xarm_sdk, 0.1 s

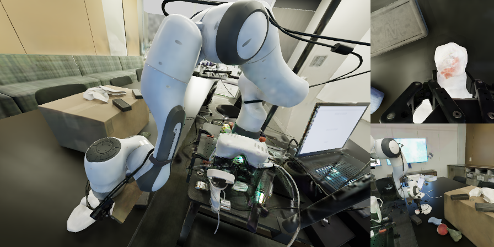R 451 418 32, 13 0 -99, 5 100 0, 48. Camera 193 565 595, 17 -83 -53, -95 -29 15
arm.set_servo_cartesian([450.9, 417.7, 31.6, 179.7, 7.7, 177.0])
arm.set_gripper_position(468)

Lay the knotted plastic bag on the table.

arm.set_servo_cartesian([451.4, 419.4, 29.3, 179.5, 8.1, 176.9])
arm.set_gripper_position(106)
